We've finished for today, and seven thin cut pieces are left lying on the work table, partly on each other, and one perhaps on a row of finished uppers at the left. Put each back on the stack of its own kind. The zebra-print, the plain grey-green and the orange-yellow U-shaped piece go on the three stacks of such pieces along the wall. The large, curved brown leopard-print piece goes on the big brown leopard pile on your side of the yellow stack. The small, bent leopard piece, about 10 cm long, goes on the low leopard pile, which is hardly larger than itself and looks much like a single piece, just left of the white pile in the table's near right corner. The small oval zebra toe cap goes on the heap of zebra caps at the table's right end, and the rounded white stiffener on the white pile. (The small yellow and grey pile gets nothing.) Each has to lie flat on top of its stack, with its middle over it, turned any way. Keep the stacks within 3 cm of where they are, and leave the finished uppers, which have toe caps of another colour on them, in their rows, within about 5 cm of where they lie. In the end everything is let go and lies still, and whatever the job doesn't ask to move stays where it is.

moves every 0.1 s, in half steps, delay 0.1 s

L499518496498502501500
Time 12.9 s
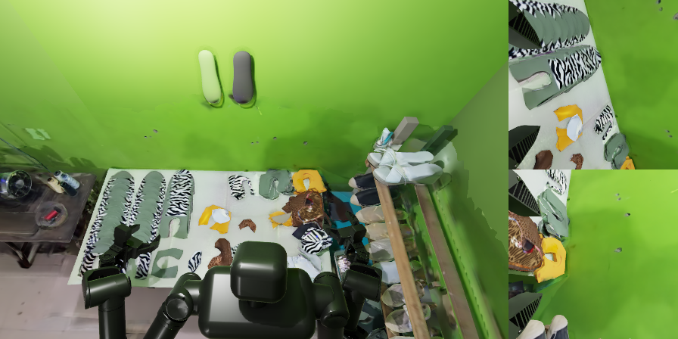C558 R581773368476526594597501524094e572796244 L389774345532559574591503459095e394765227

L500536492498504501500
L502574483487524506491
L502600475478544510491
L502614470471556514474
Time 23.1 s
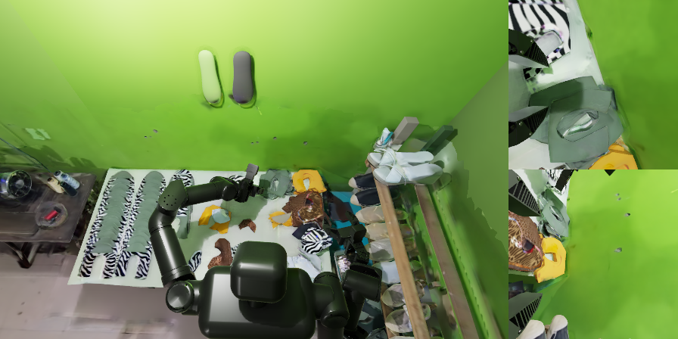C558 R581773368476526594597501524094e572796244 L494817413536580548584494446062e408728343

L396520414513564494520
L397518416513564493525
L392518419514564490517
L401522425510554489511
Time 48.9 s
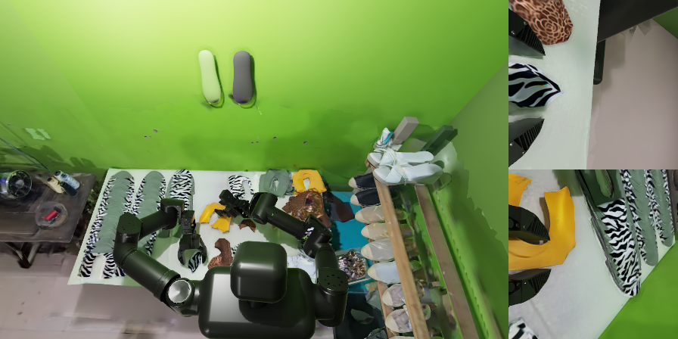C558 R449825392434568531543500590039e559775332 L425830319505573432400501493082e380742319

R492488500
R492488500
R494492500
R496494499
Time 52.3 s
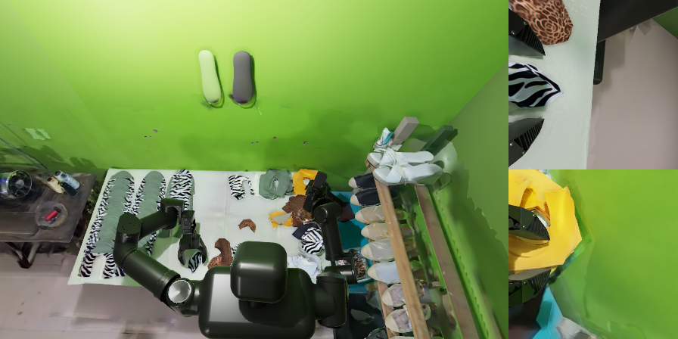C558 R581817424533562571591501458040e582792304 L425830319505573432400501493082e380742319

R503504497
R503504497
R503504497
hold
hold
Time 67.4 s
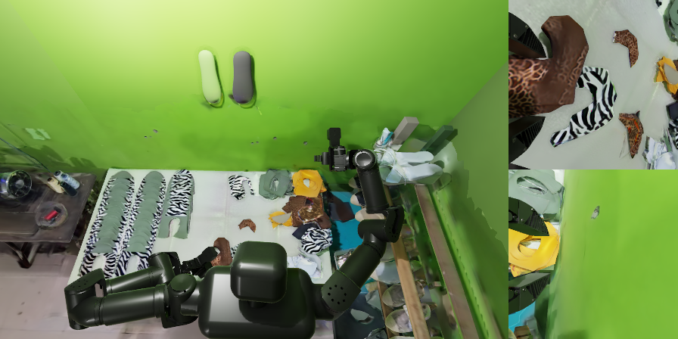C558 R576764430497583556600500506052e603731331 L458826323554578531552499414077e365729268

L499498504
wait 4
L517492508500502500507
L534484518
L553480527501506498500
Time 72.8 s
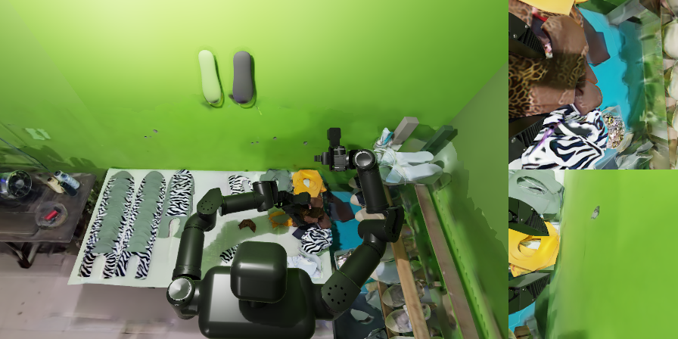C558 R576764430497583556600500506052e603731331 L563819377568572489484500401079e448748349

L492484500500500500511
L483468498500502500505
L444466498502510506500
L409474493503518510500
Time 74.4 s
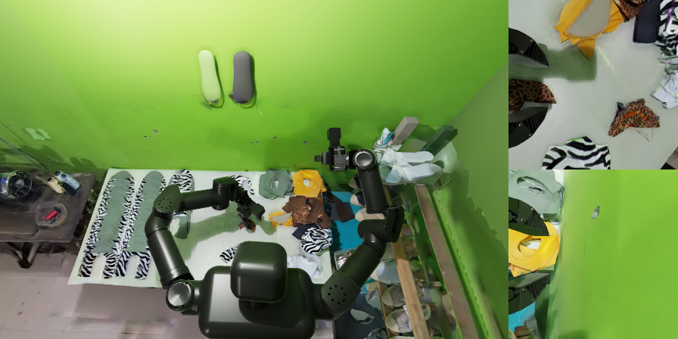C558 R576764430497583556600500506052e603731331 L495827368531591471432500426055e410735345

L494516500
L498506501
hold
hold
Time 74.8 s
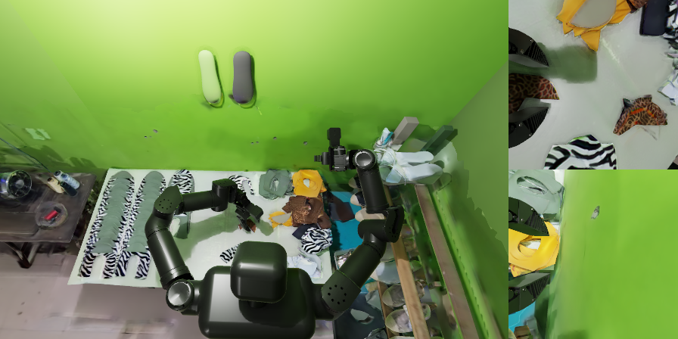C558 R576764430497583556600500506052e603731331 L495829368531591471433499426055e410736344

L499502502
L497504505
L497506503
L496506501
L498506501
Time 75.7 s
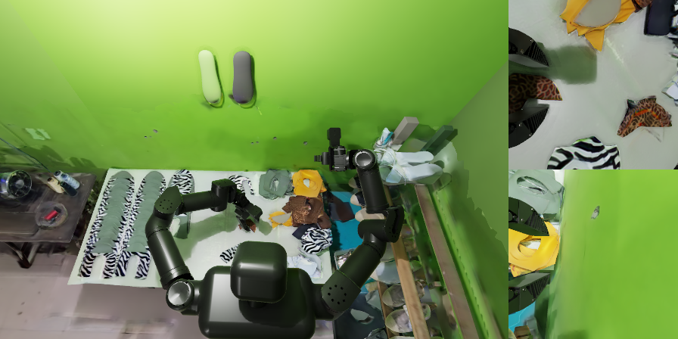C558 R576764430497583556600500506052e603731331 L494831369531591471433500426055e410737344

L502508499
L501508498
L500500500
hold
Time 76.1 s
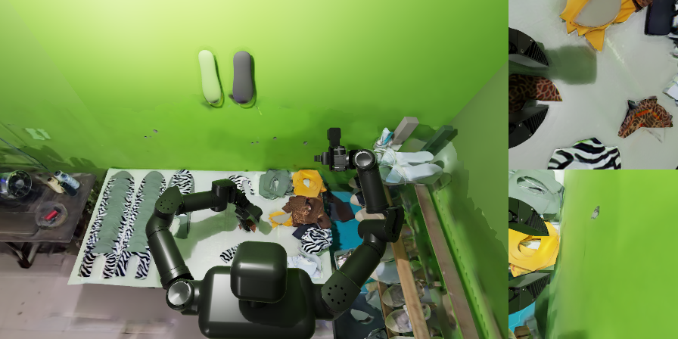C558 R576764430497583556600500506052e603731331 L494832369531590471433500426055e410737344

L500498500
hold
L498498501500500500494
L497498503500500500494
L499498502500500500488
L499498502500500500488
L499498502500500500488
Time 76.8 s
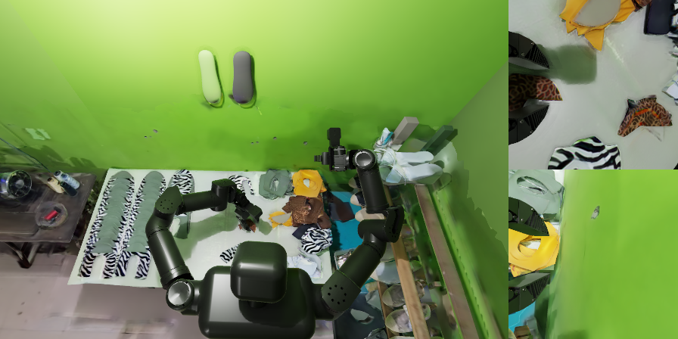C558 R576764430497583556600500506052e603731331 L494831369531590471432499427046e410737344

L499500502500498500488
L499494502500498500488
L499488502502498499488
L499466502502500499488
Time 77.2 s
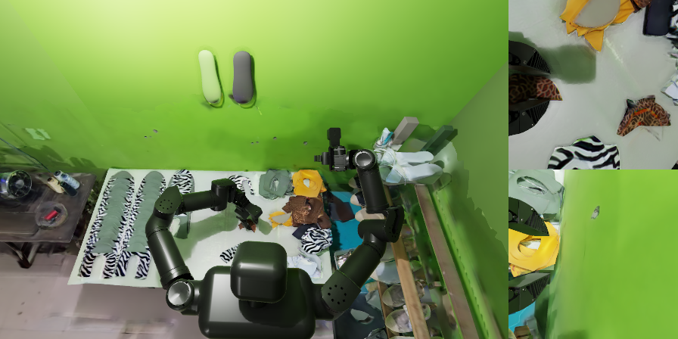C558 R576764430497583556600500506052e603731331 L494830369531590471433500426035e409736344

L501448502500500500488
L502460506500500500494
L501484504502500499494
L500496500500500500494
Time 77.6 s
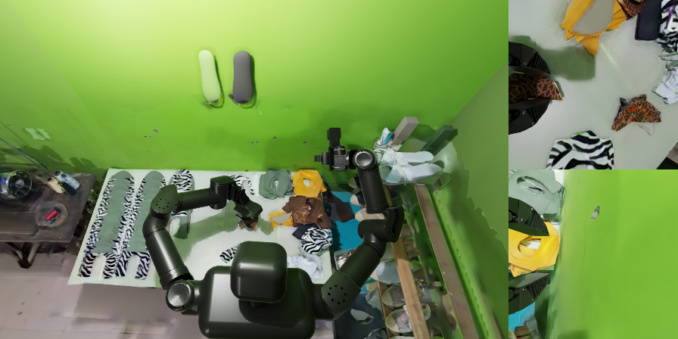C558 R576764430497583556600500506052e603731331 L494824369531591471432500426034e408733344

L501498502500500500504
hold
hold
hold
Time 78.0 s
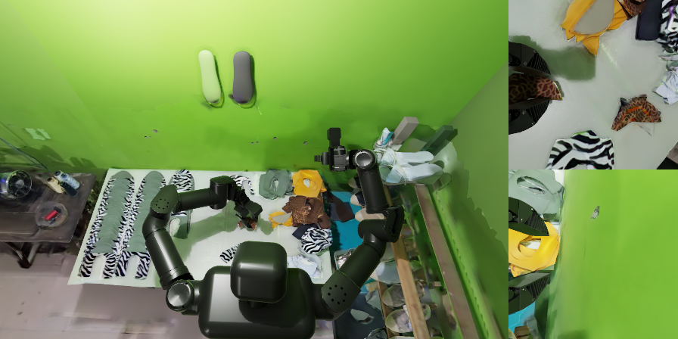C558 R576764430497583556600500506052e603731331 L493824369531591471433499426034e408733344

hold
L512492484500500500507
L525486469
L552484432501508498500
L572488406503512497500
L587492382503516495500
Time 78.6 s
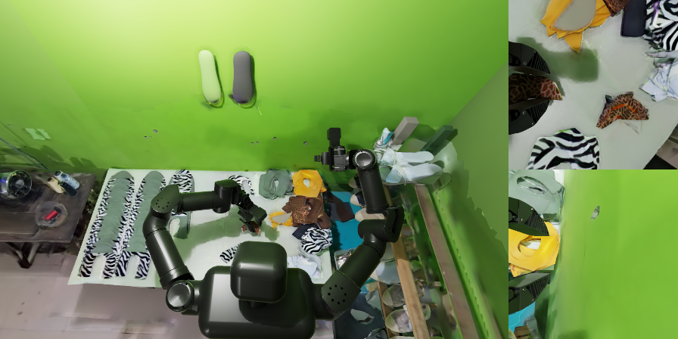C558 R576764430497583556600500506052e603731331 L503822357531591471430501428034e411732345

L589496377505518495500
L583498385503518495500
L575502393501516496500
L558512416501510498500
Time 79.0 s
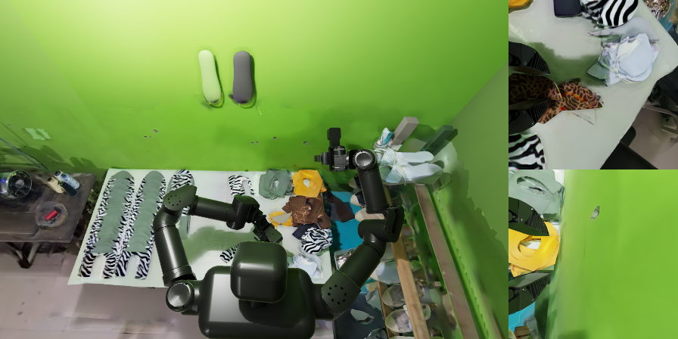C558 R576764430497583556600500506052e603731331 L520821335531591471423505436034e421733349

L547522429499508498500
L528528459
L515528477
L503520495e501526498
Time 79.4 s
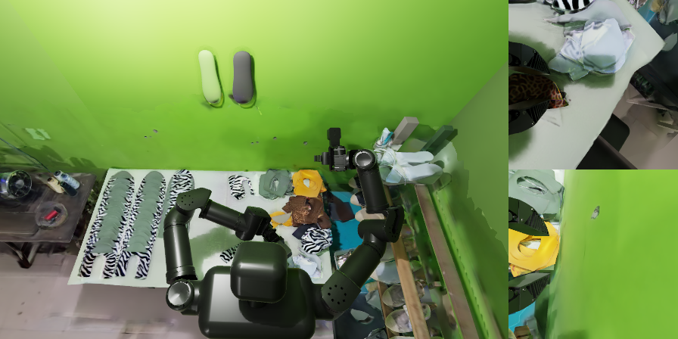C558 R576764430497583556600500506052e603731331 L527826326531590469421506439034e429736350

L499510496e498518499
hold
hold
hold
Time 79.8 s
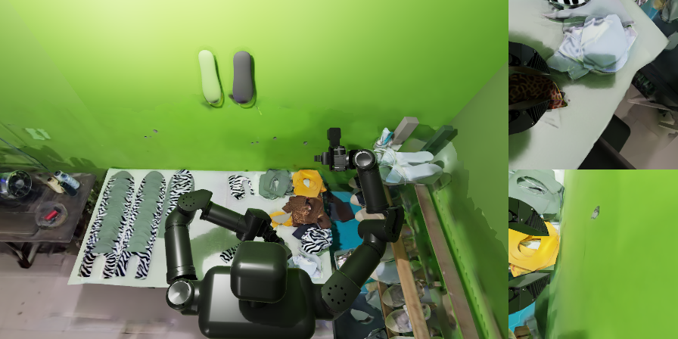C558 R576764430497583556600500506052e603731331 L527827325530590469421506439034e429739350

L499498502500500500514
L498498501500500500513
L490482503500494500510
L482464503500490500500
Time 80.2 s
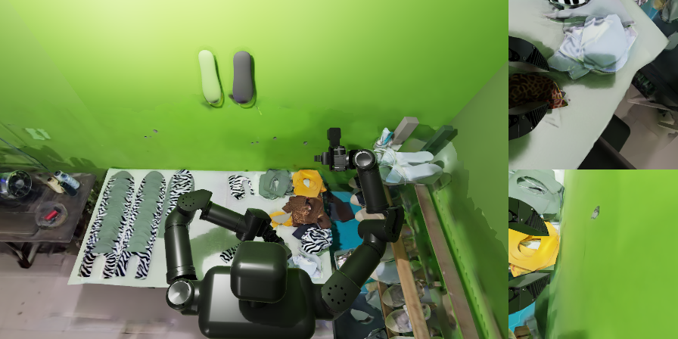C558 R576764430497583556600500506052e603731331 L526826325530590469422505438045e426738349

L449464510500468500500
L420472511501446502500
L405488507499432502510
L413494500498430501510e398564442
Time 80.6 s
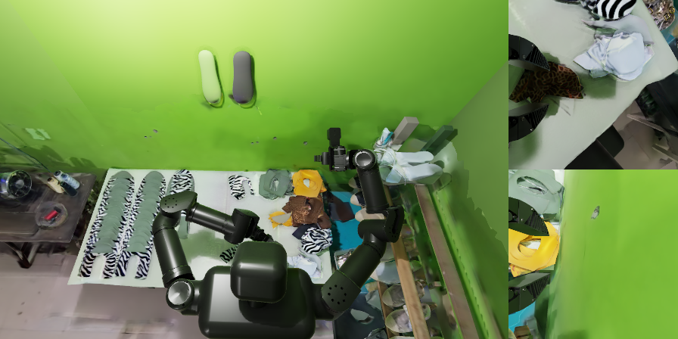C558 R576764430497583556600500506052e603731331 L512821328538591483449505414048e412740344

L413502500496428499515
L421502500495428497510
L421504505496426499514
L423504506496426499510
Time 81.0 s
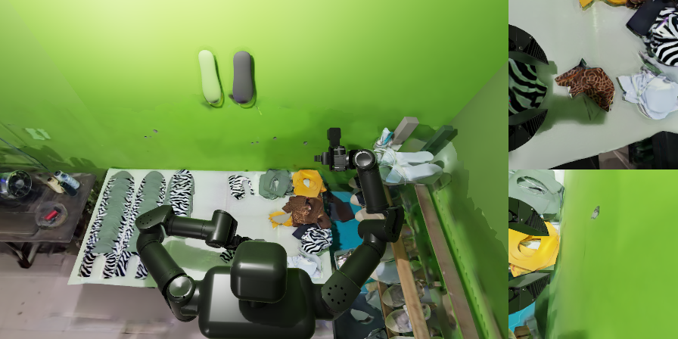C558 R576764430497583556600500506052e603731331 L494821330543590503500504400063e393751330

L417506508496426499510e418494418
L413508507496426499506e418478410
L412516503496434499500
L417520497494440500500
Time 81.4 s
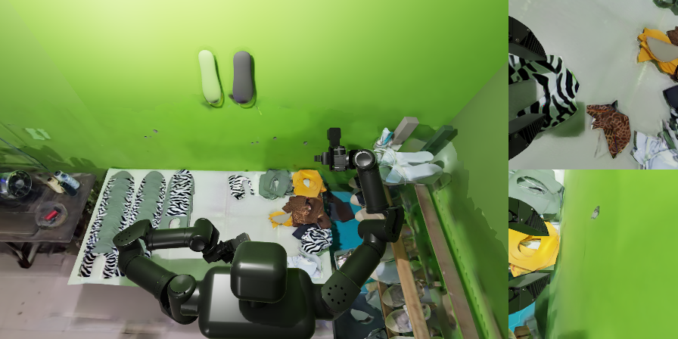C558 R576764430497583556600500506052e603731331 L477822333537590524550502414073e379750313

L429530496496452499500
L441538495496464499500
L464538491496482501500
L483534492
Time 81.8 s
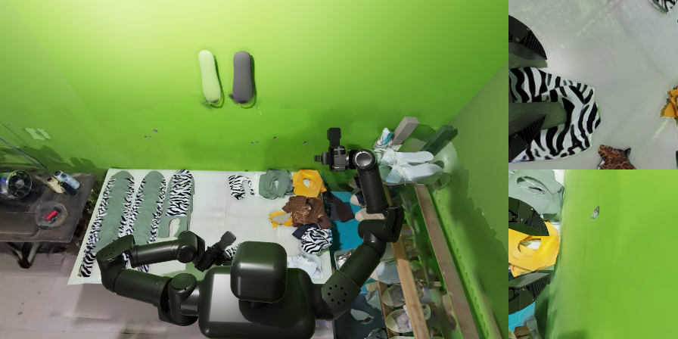C558 R576764430497583556600500506052e603731331 L465828334529590531571501430073e371747300

L497520495
L497508497
hold
hold
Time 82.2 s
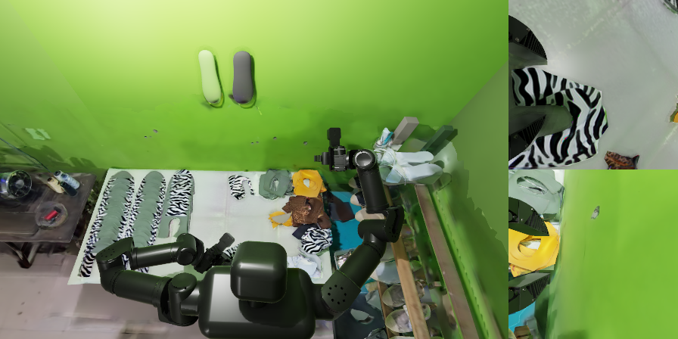C558 R576764430497583556600500506052e603731331 L464831333529590531571501430073e371747298

L500504500497498497500
L500508500495498495500
L496508501
L500508500
L500508500
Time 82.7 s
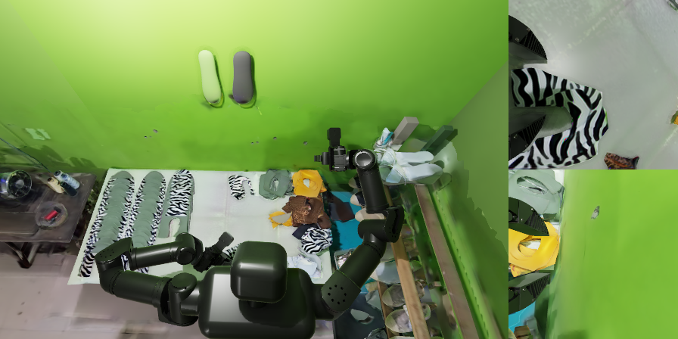C558 R576764430497583556600500506052e603731331 L464832333531591529572498430073e370747298

L501508498
L503506497
L503504497
L504502499
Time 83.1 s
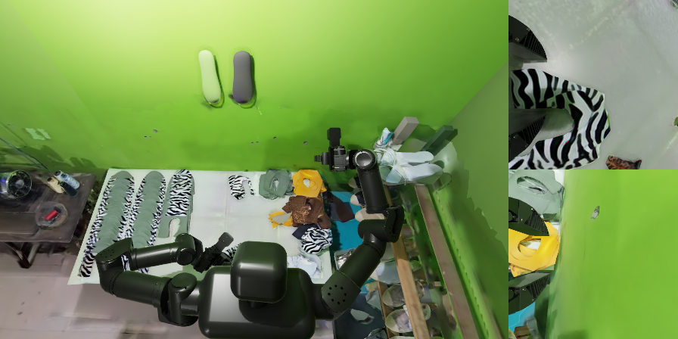C558 R576764430497583556600500506052e603731331 L464833333530591529572498431073e370747298

L504502499502502499500
L504502499
L505502497501500502500
L503502497
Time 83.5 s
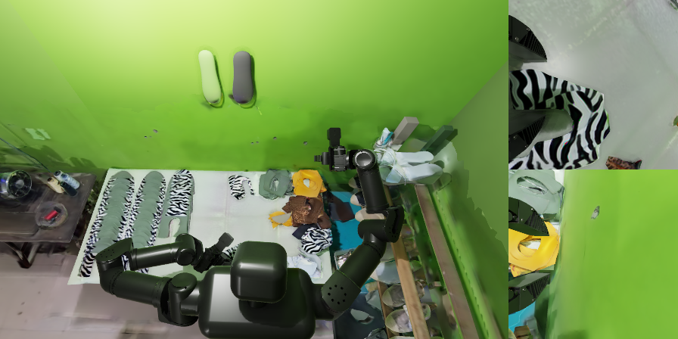C558 R576764430497583556600500506052e603731331 L464833334530590531572500431073e370748298

L503502497502502501500
L499504498
L498504499503500503500
L500500500500500500500
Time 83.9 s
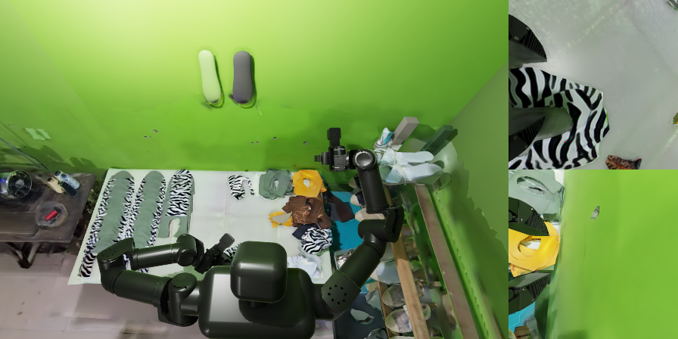C558 R576764430497583556600500506052e603731331 L465833334530590532571501430075e371748298

hold
L497498503
L495498505
L497498505
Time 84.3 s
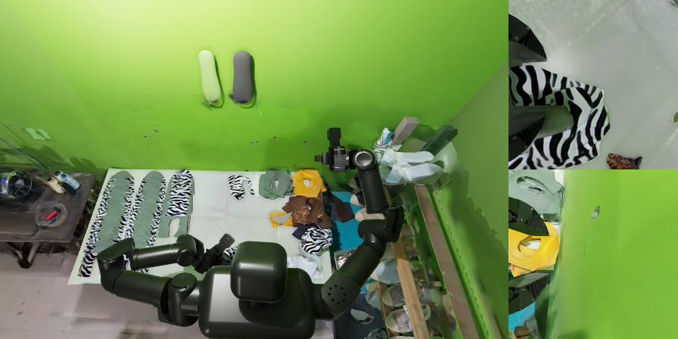C558 R576764430497583556600500506052e603731331 L465833333531590530571500430075e371748298

L497496503502498501494
L497494503502498501494
L496494501502500499488
L496496501500500500488
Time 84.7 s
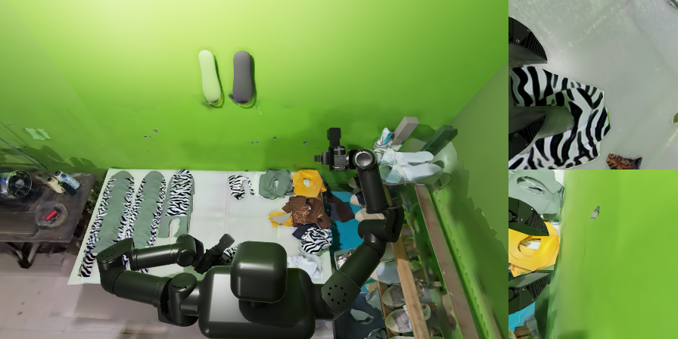C558 R576764430497583556600500506052e603731331 L465833333531590531571500430068e370748298

L497496503501500502488
L497498503502500501488
L499500502502500501488
L497500503501498502488
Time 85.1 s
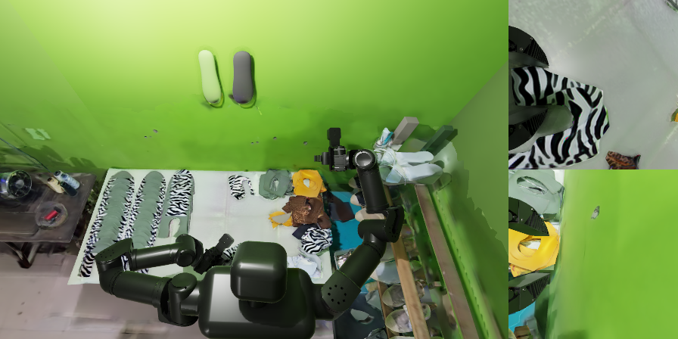C558 R576764430497583556600500506052e603731331 L465832333531590531571500430055e370747297

L495496503501498502488
L495488503501500502488
L497468503502500501494
L500448506502500501494
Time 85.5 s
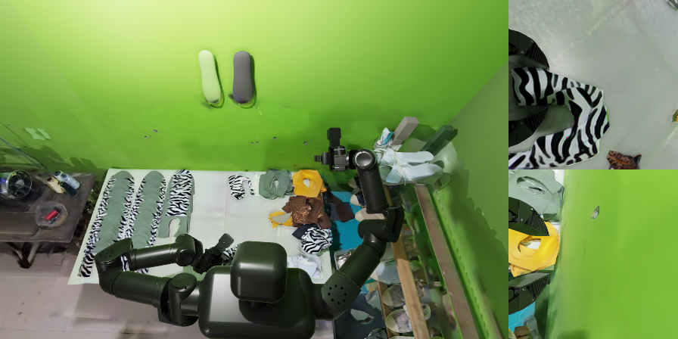C558 R576764430497583556600500506052e603731331 L464829332530590530571500430053e370746297

L500462508502500501494
L501484512504500501504
L499496504
L499498504
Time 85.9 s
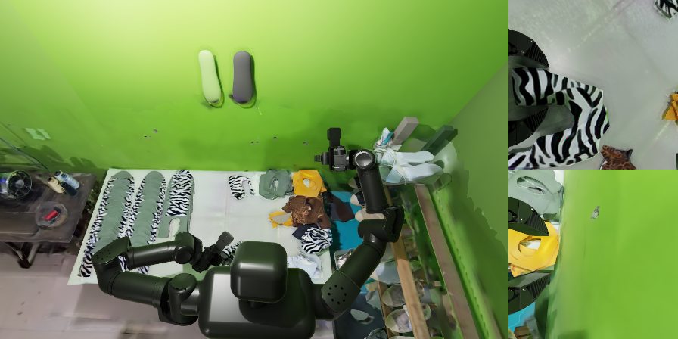C558 R576764430497583556600500506052e603731331 L464825333530590531571500430053e370745298

L501498504
L501498504
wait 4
L501492518500498500507
L500486539500496500500
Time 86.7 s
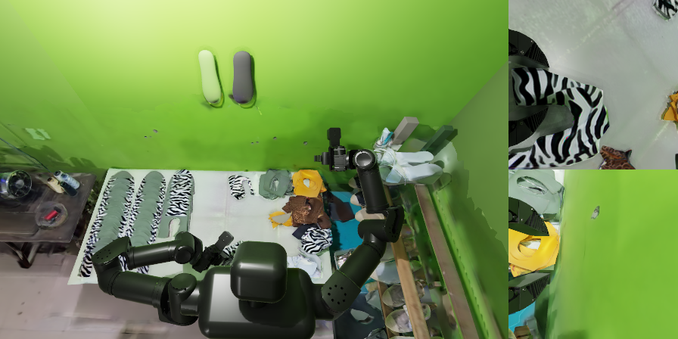C558 R576764430497583556600500506052e603731331 L464824333529591530572500430053e370745299

L500488585502480499500
L502492615502466499500
L504496638501452498500
L503498644501444498500
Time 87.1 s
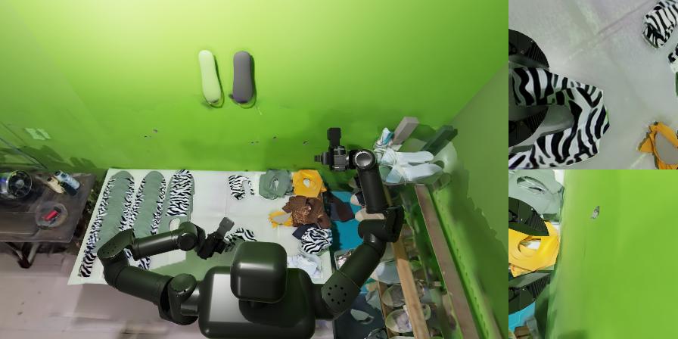C558 R576764430497583556600500506052e603731331 L465822354523590536585500448053e375748308

L501500645501438498500
L503500644501436496500
L503500642501438496500
L501500643499438498500e571512574
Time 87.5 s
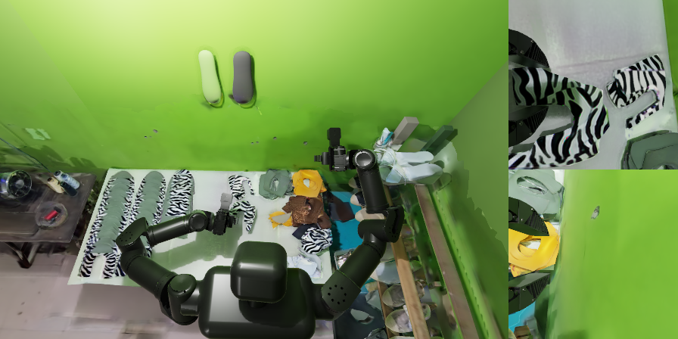C558 R576764430497583556600500506052e603731331 L465822384506590544600498491053e386754321

L501502630499448498500e570500570
L498504618502458499500
L496518592501468502500
L499526573500478500500
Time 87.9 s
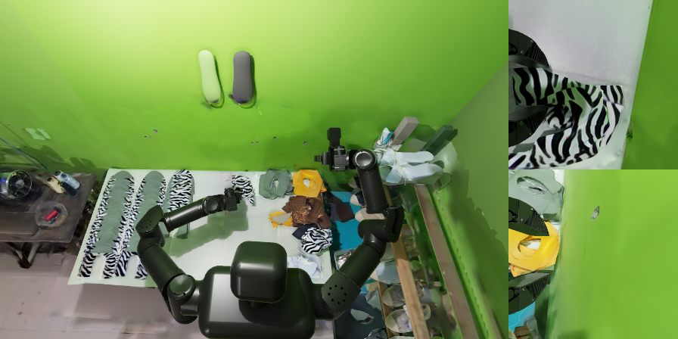C558 R576764430497583556600500506052e603731331 L466823407493590544597497522053e398756332

L497530544500488500500
L495530522e516492512
L498522507e505488509
L496508501
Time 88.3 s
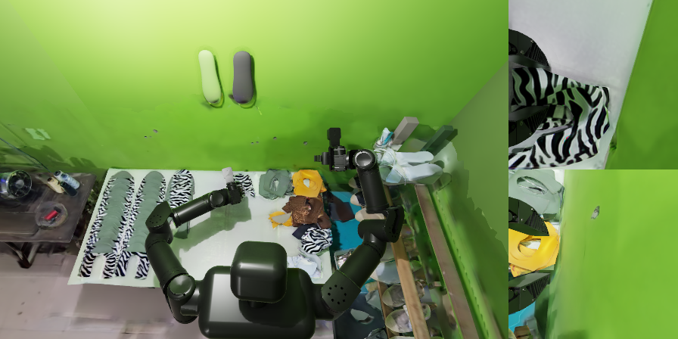C558 R576764430497583556600500506052e603731331 L466828414491590543596497527053e404757336

hold
hold
hold
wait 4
L500500500500500500514
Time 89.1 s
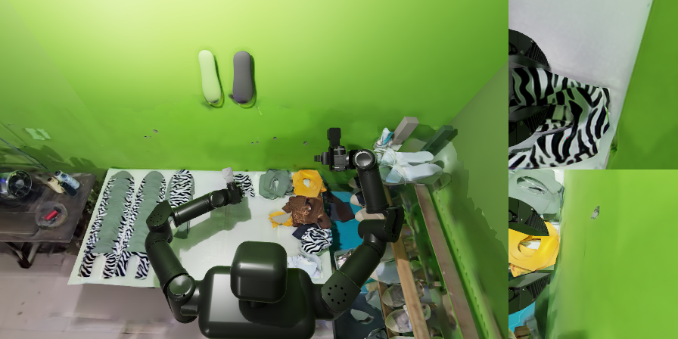C558 R576764430497583556600500506052e603731331 L465828414491590543596497527053e404756336

L500498500500500500513
L500482500500500500510
L499466502
L500438506501508502500
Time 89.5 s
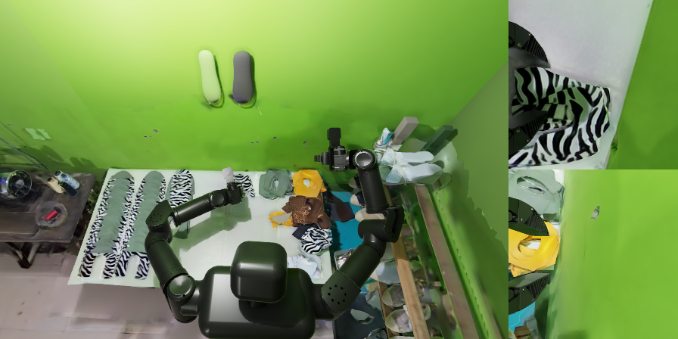C558 R576764430497583556600500506052e603731331 L466826413491590543596497527065e403753337

L502416508502514506500e489442513
L501414512503512505500e491438515
L501428512503510505500
L498456507
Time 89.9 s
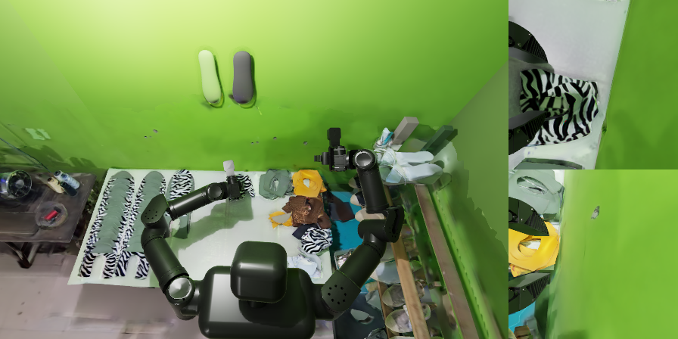C558 R576764430497583556600500506052e603731331 L466811414492589544598500519065e402746339

L500468506
L501484502
L501490502e499484502
Le499486502
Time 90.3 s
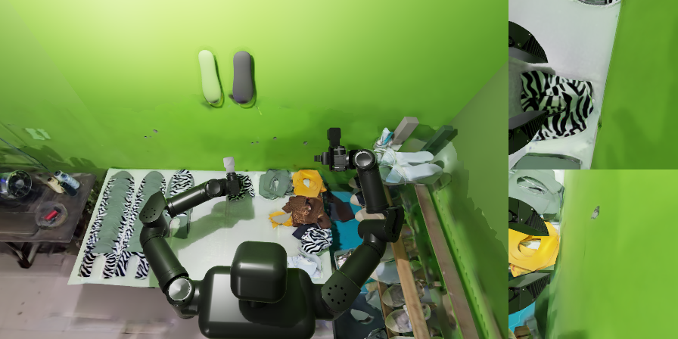C558 R576764430497583556600500506052e603731331 L467807415492589544598500518065e402743339

L497498503
hold
hold
hold
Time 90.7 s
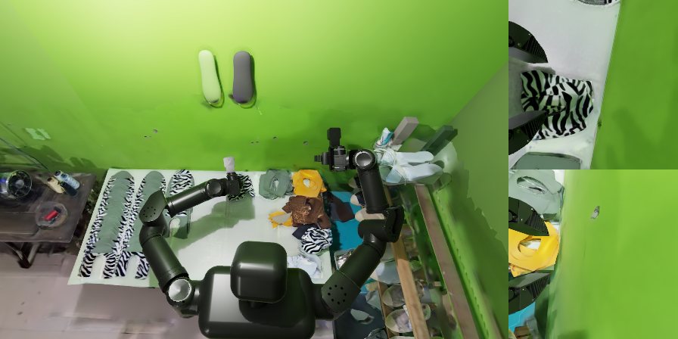C558 R576764430497583556600500506052e603731331 L467807415492589544598500518065e402742340

hold
hold
hold
hold
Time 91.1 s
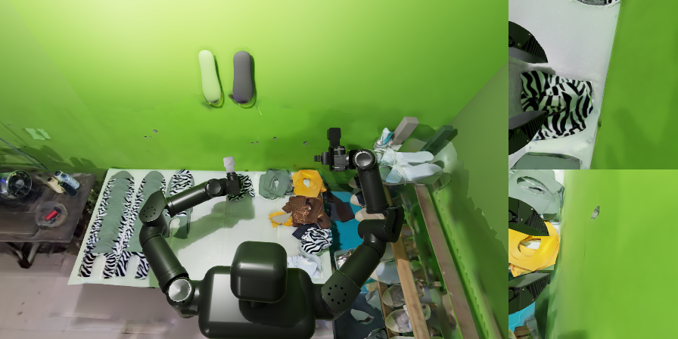C558 R576764430497583556600500506052e603731331 L466807415492589544598500518065e402742340

hold
hold
hold
hold
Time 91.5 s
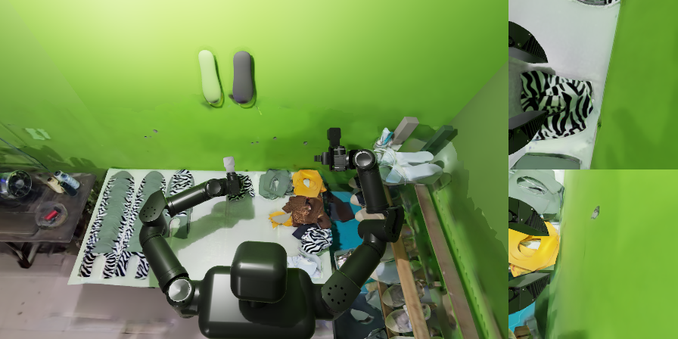C558 R576764430497583556600500506052e603731331 L466807415492589544598500518065e402742340

hold
hold
hold
hold
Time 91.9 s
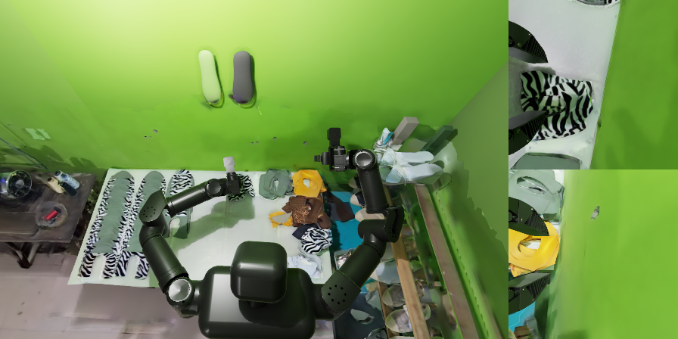C558 R576764430497583556600500506052e603731331 L466807415492589544598500518065e402742340

done
